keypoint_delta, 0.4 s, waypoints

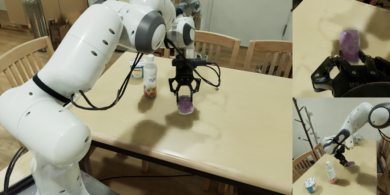R 167 672 915, 1 86 -50, -100 2 1, 56. Camera 732, 0 58 81, 100 0 0

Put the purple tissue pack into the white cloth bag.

R342422477444530565525520550
